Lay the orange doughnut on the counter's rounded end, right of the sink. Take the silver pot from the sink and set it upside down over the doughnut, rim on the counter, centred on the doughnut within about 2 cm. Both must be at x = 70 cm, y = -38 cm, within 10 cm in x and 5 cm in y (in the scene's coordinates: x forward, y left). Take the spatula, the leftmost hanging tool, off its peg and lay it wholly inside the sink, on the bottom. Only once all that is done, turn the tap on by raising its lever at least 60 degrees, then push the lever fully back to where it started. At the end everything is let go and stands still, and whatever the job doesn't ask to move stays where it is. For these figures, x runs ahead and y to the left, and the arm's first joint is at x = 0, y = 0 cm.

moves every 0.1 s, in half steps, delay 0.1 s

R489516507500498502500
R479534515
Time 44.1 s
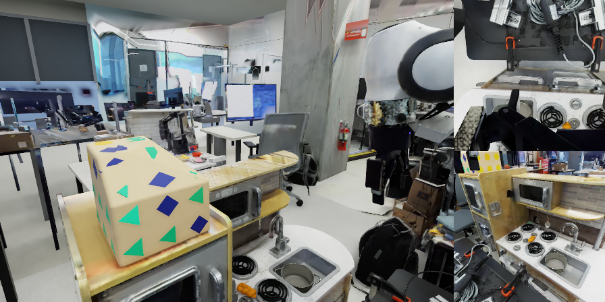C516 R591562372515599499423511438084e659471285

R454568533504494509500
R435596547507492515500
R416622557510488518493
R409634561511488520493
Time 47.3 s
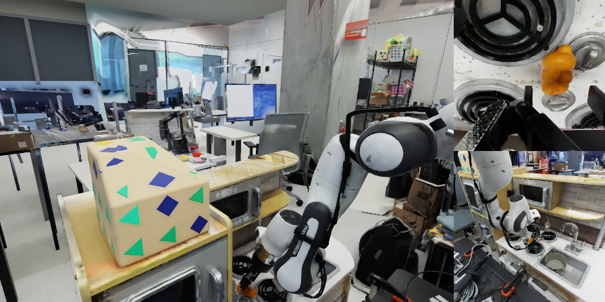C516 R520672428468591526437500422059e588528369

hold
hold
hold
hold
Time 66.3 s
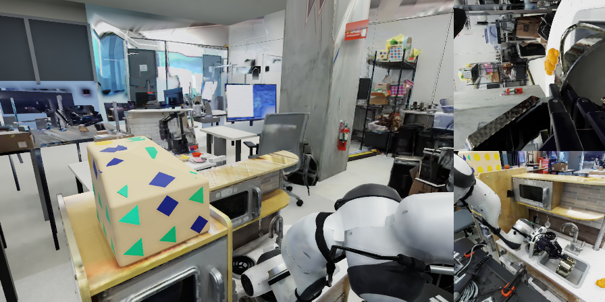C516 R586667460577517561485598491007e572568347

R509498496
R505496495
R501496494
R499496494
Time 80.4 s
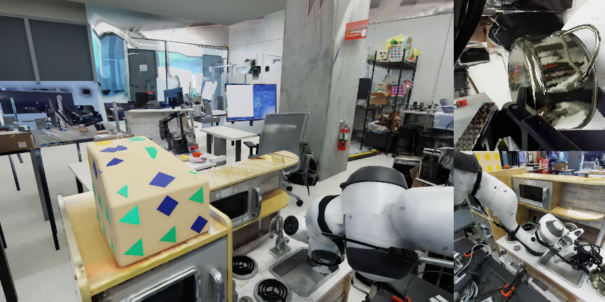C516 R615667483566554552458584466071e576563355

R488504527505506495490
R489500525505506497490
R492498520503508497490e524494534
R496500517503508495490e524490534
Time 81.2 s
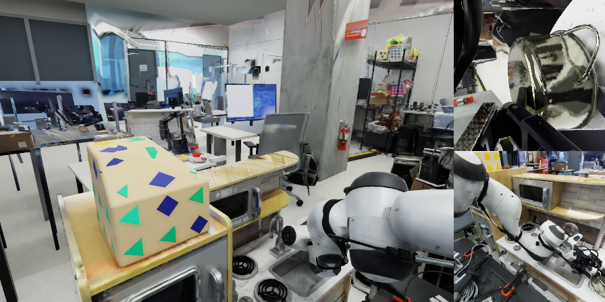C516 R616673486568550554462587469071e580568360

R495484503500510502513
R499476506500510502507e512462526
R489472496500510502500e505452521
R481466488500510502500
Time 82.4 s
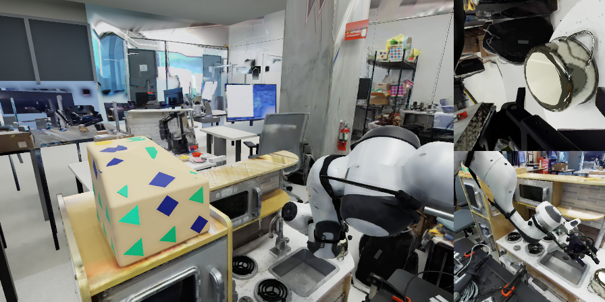C516 R607656474561564547443576470072e576538356

R386406364463472555484
R405412378464470551492
R437446399466470538488
R462474422469472525495
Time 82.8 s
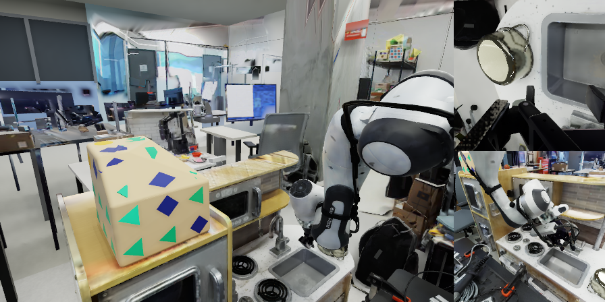C516 R590648458537582543432555452055e580514352

R488482456479480515500
R500482482489488507500
R505478497494494501500
R504474501
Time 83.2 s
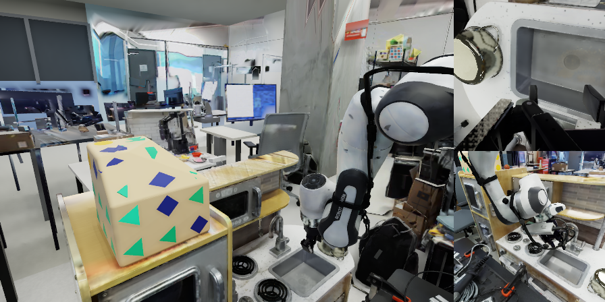C516 R585648448522591536432540439050e590504356

R503474503
R505472505
R509474504
R511480502
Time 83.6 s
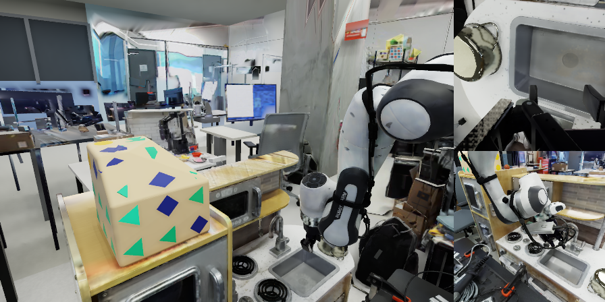C516 R584647448520591536433540438050e590503356

R510490498
R505498495
R501502496
R500506498
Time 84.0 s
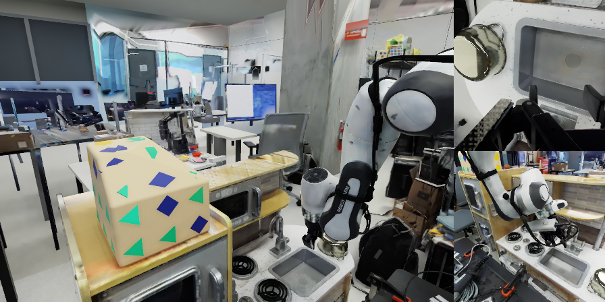C516 R585644448521591535433540437050e593500356

R500504500
R500504502
R500502502
R501502504
R501502504
R500502502
R500502502
R500502502
R482504510505498503500e492510502
R432512525511492512500e483526508
R359522539520482526500e471550517
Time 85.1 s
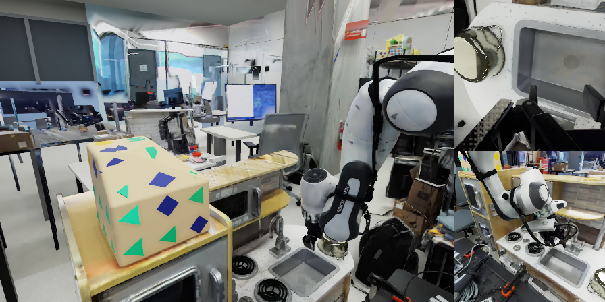C516 R584644448521591535433540437050e592501356

R277536539524472544500e461580527
R221552515521464559500e452606535
R288550504512472546500e462592531
R281558475504472554500e467604536
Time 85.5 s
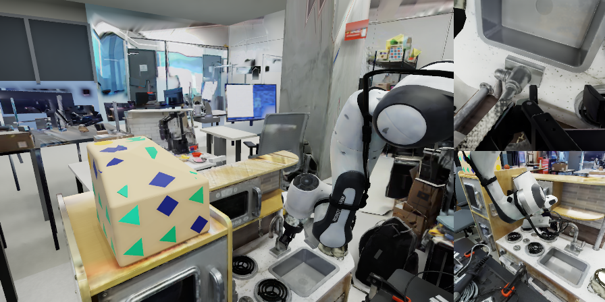C516 R555647450498589545436534431050e588507357

R276556443495468561500e471610537
R267552412486466567500e478616538
R300548401479470560500e484610536
R360536424479478546500e490590531
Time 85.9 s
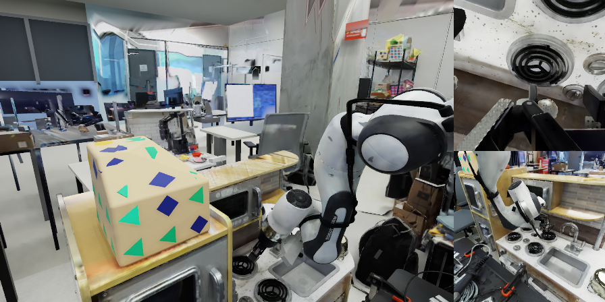C516 R527652442471586542440518422050e584518360

R420524461486488530500e497564525
R459512489492494518500
R475504499495496513500
R484500500496498511500
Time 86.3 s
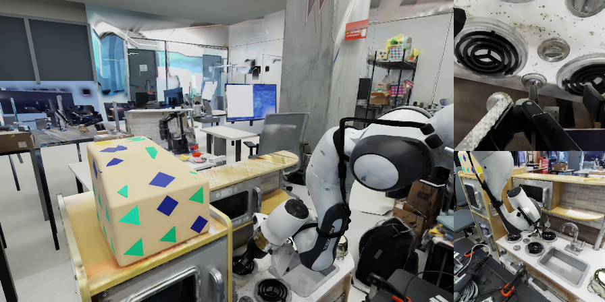C516 R511657432455583533446504416050e582527362

R485500499496498509500
R487502497496498509500
R489504496497498507500
R494504499
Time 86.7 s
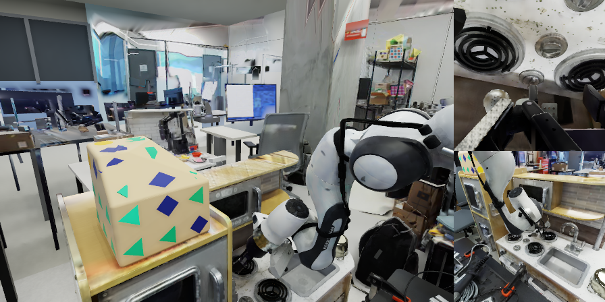C516 R510657432452582531446501416050e583528363

R496502499
hold
hold
hold
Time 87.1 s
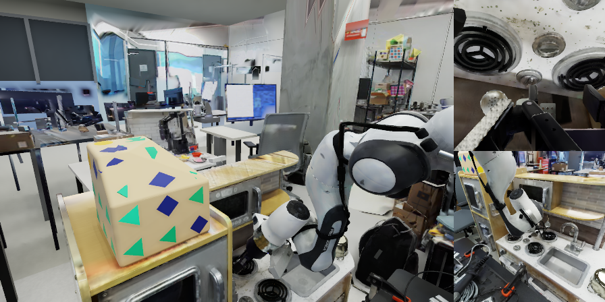C516 R509657432451582531447500415050e583530364

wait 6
R486506509503500505500
R468514521509500512500
R445524537513500522500
R428538547520500526500
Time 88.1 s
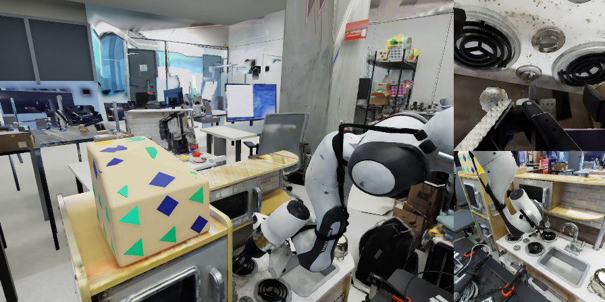C516 R507657434448579532446498416050e582532364

R417548549523498528500
R411550551525496529500e507650515
R411546551525496529500
R416536556523496532500
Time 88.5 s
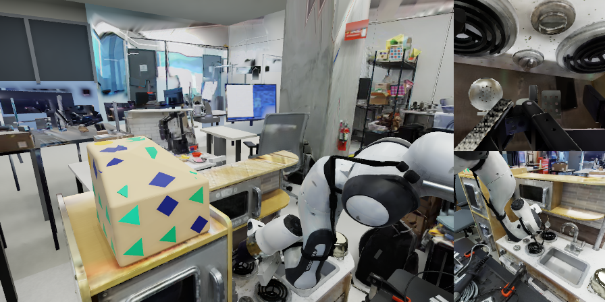C516 R497662439439570538445498416050e580547363

R433524556523498530500e545648519
R445514555520498526500
R457508548519500522500
R464504543516502519500
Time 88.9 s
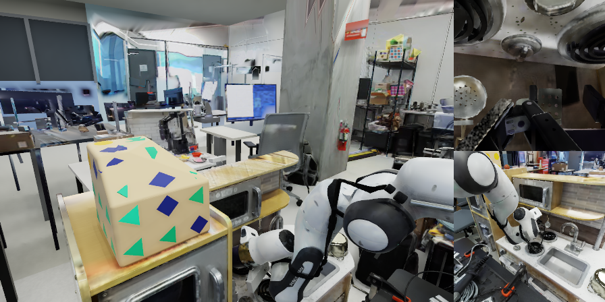C516 R487665444431559542447498415050e584563366

R470504533514502515500
R473504525513502511500
R484508518510502506500
R491510514509502502500
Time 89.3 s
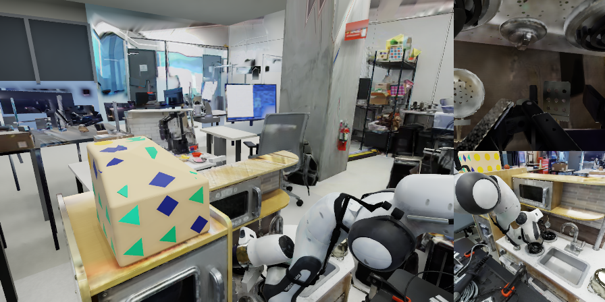C516 R483664447426551544447497415050e588573366

R497510513506502499460
R499510513506502499460
R500512510503502497460
R500514510503502495464
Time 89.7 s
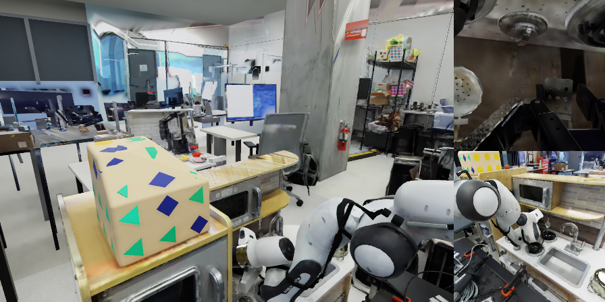C516 R482664448425549545448498415033e590577365

R501514506503502495472
R503514503501502496472
R502514502499502496472
R502514500
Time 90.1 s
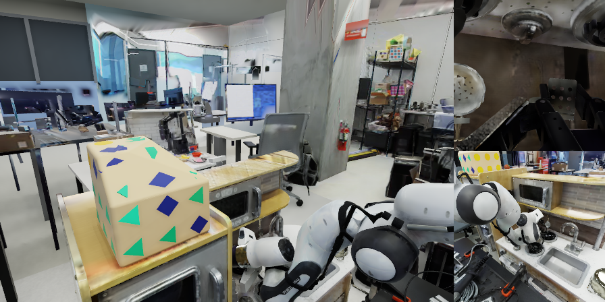C516 R482664449425548546447499415028e591579365

R504514499
R504514499
R506514499
R506514499
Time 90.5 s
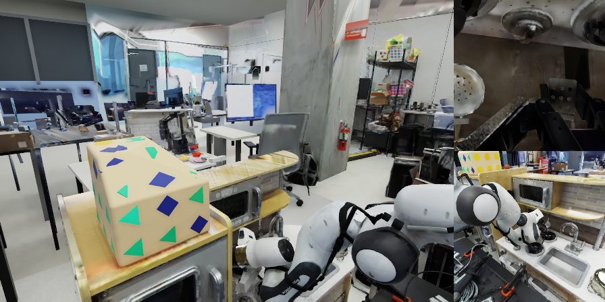C516 R481664449425548546447499415028e591580365

R506514499
R506514499
R506512499
R506512499
R506512499
R506512499
R506512499
R506512499
R506512499
R506512499
R506512499
R506512499
R506506499497508495490
R508500498497514495490
R507494496496520493490
R510488492494520491490
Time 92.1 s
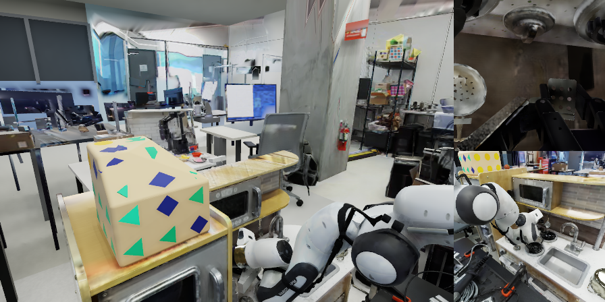C516 R481664450427548549444499417028e589579363

R514480489494520491490
R516472490496520491490
R516470490496524491490
R516466490496526493490
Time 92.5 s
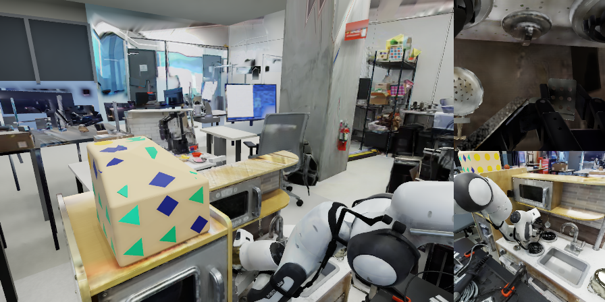C516 R481664450434551556435498424028e582574359

R515464493499528494490
R515462495499528494490
R512462497501520496490
R510462500503510497490
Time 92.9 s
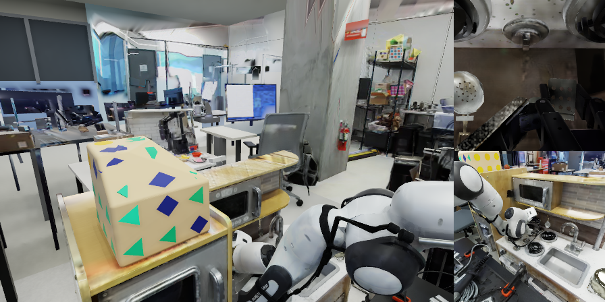C516 R482664449444554563425498434028e575570352

R509462502506504499490
R510464506
R507464505
R505462505
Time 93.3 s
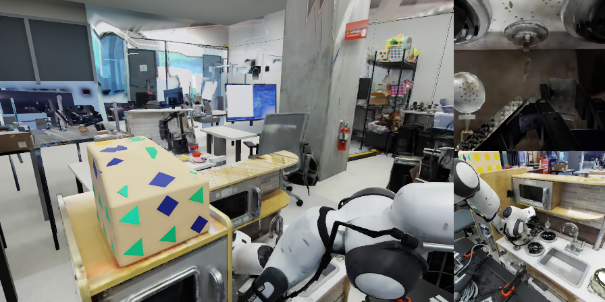C516 R483664448446555564423499436028e573568349

R507466505
R513476503
R516492500
R518506500
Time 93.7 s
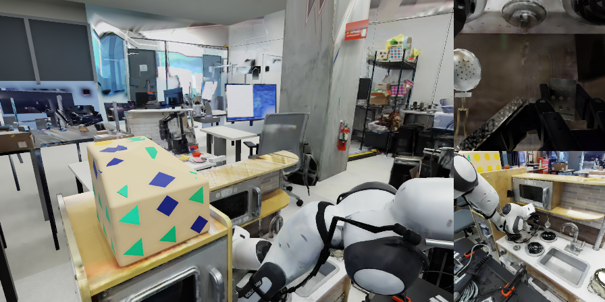C516 R481658449446553565423500436028e572565349

R516512498
R508510500
R500504500
R494500501
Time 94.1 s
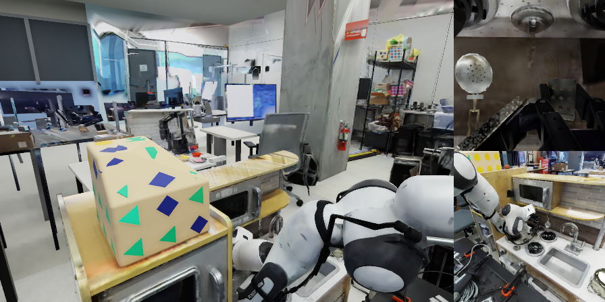C516 R484659449447554566422501437028e571564349

R492500502
R494500501
R494500501
R494500501
R494500501
R496502501
R498504500
R498504502
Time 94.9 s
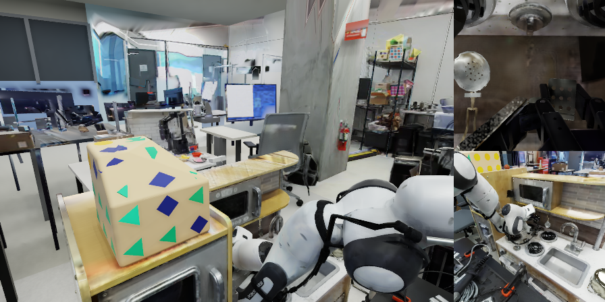C516 R484659449447553566422500437028e571564348

R500506502
R500506502
R500504502
hold
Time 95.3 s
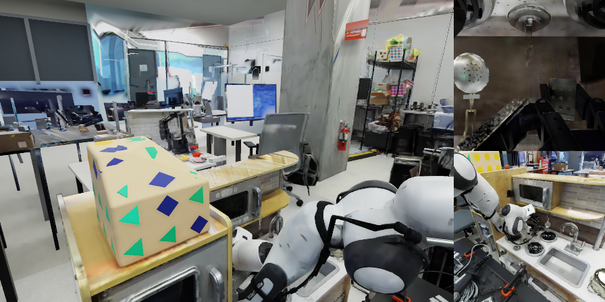C516 R483659448446553566423500437028e572564348

R501500504
R501498504
hold
hold
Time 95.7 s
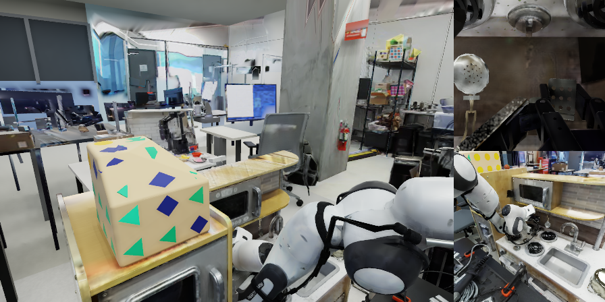C516 R483659449446553566423500437028e572565349

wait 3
R502502498
R503502495498500498490
R505502493
R506502490495500497490
R508502488
R509502486495500495490
R511502483495500495490
R510500481495500495490
R508498482495500495490
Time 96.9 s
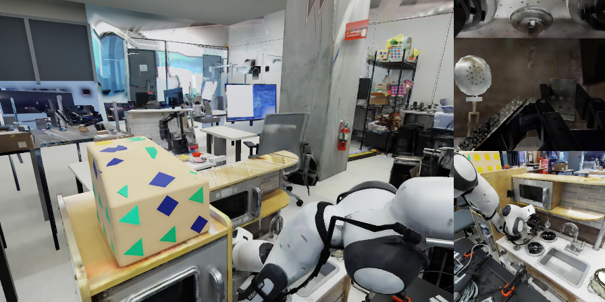C516 R484660449447553566422500437028e572565349

R506496482495500495490
R504494483495498497490
R504494483495498497490
R505494485495498497490
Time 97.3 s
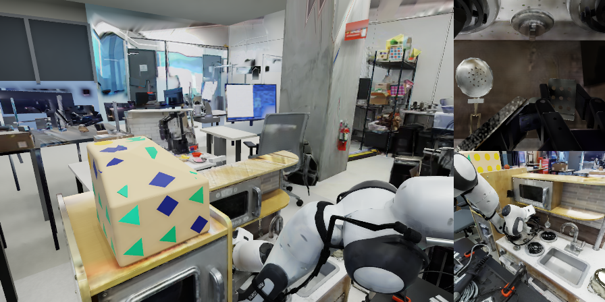C516 R484660448447554565422500437028e572564349

R508496488
R513500493
R516506497
R512510497
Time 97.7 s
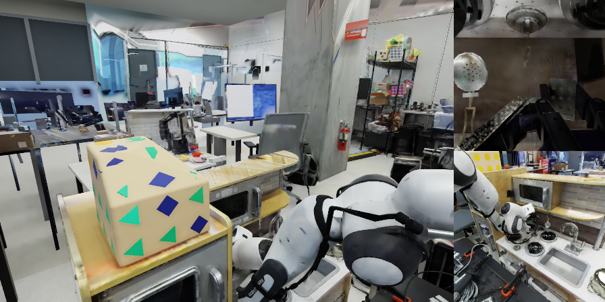C516 R484658447447555564423500436028e571561349

R508508498
R502504502
R499500504
R497496507
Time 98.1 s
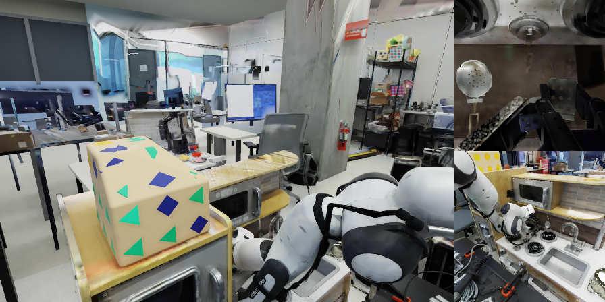C516 R486660446448557564423500437028e571559349

R497498505
R497498505
R497500503
R497500503
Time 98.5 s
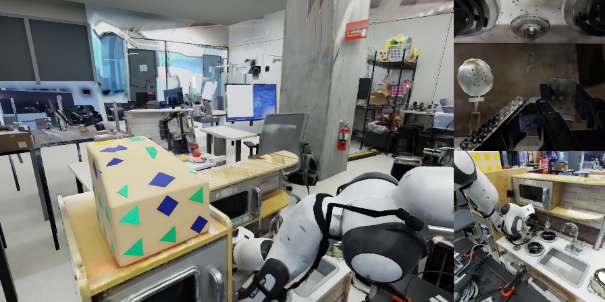C516 R486659446447556564423500437028e571559349

R497500503
R497500503
R497502503
hold
R498504500
R500504500
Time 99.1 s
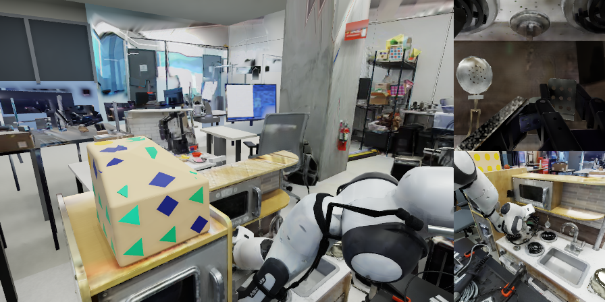C516 R485659447447556564423500437028e571560349

R500504500
hold
hold
hold
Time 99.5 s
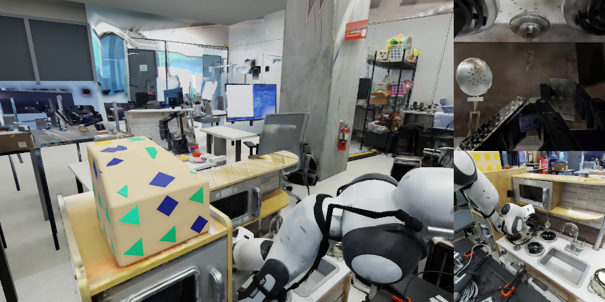C516 R485659447447556564423500437028e571560349

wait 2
R503500495498500498490
R508498490497498497490
R511498487495496495490
R517496484492496493490
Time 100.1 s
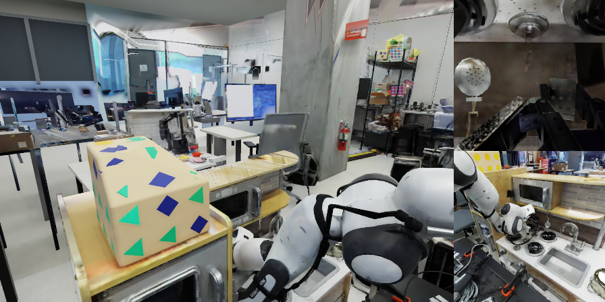C516 R485660446447556564423500436028e571560349

R525492476490492492490
R532488468487488489490
R544482457482482485490
R555480451480480482490
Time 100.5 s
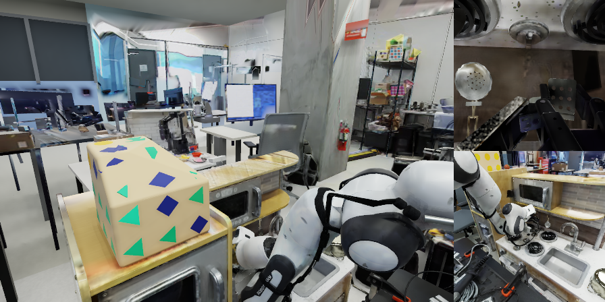C516 R487661445445559559427501431028e573556353

R584476443476474477490
R606474433473472469490
R629472426466482467490
R644470421459496464490
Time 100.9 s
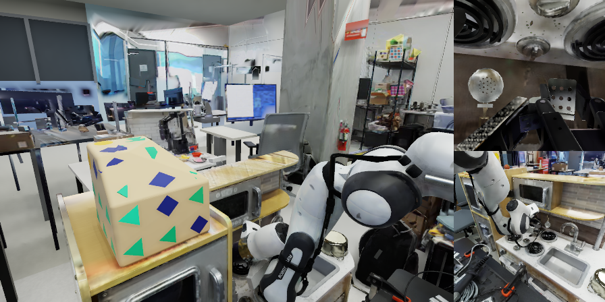C516 R496660442444568546437501422028e580543362

R642466419455522465490
R635464417454542467490
R625464417455558471490
R620466420457568473490
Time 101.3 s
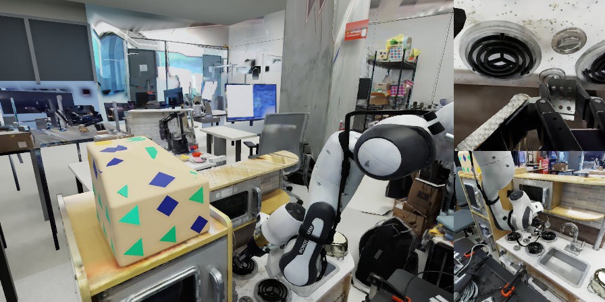C516 R514658438457582537429495429028e587526367

R619468428457572475490
R621468434460574476490
R621470446459576480490
R621474455457576483490
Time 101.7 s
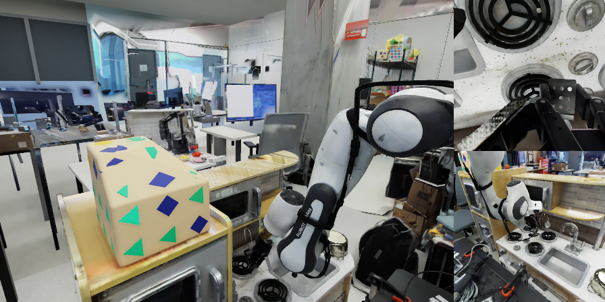C516 R528656433478592532409492459028e587513361

R617482464457576489490
R612488471454576496490
R607500482452574505490
R598508490452572513490
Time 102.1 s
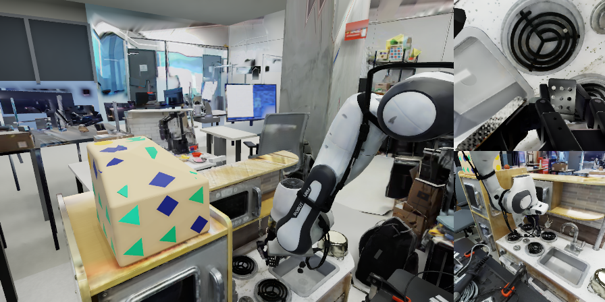C516 R543655433492598520400492498028e592507361

R587516503451570521490
R576522512450568525490
R564528519452566531490
R557536524452564533490e614544579
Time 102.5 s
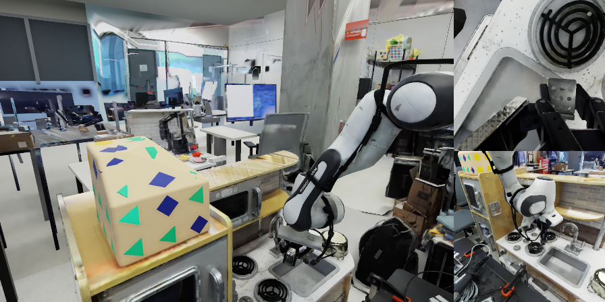C516 R559657437487599503408487536028e606507371

R547548526454560535490
R541558528454558535490
R523578528460552533490
R504594528464546531490
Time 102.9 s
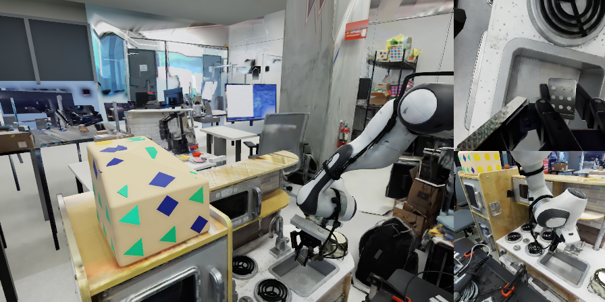C516 R572664445471595491427484566028e622515382

R478608521474530522490
R460616515481516516490
R447614510488508511490
R442610507490504510490
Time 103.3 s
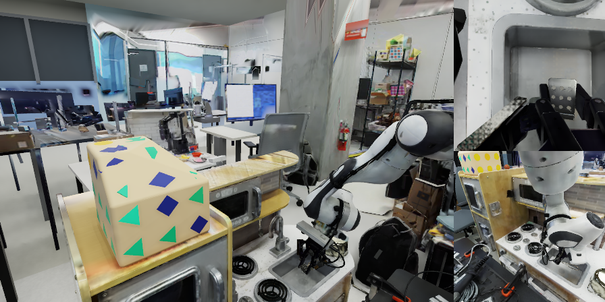C516 R576679450461591487439485578028e628531388

R448588503492502508490
R455568500491500506490
R463550498493500506490
R466538495493500504490
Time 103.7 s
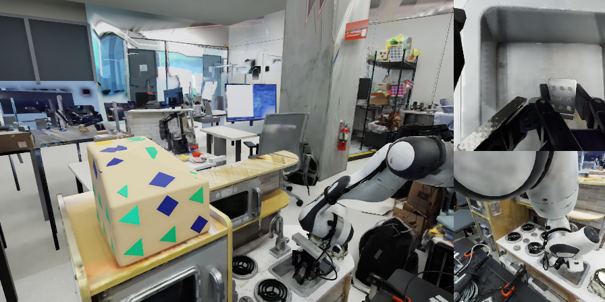C516 R572692452459590487441485579028e627545390

R471522490493498504490
R474512485492498502490
R475504481492498502514
R477498479492496502511
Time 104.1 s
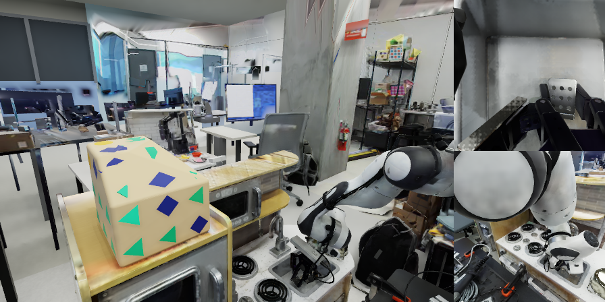C516 R571697455458590488442484580028e626551390

R478498476492496502511
R478498474490496502500
R483498477492498500500
R489498486
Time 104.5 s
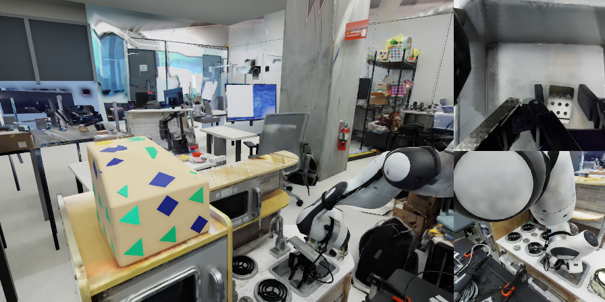C516 R569696453458590486441484579039e625552390

R496500493
hold
R504498501
R504496501
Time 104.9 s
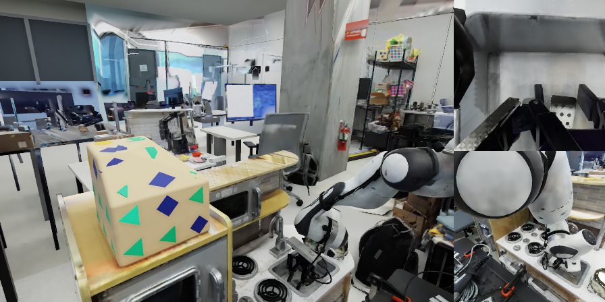C516 R568697451458589484441487579039e624552389

R502496502
hold
hold
hold
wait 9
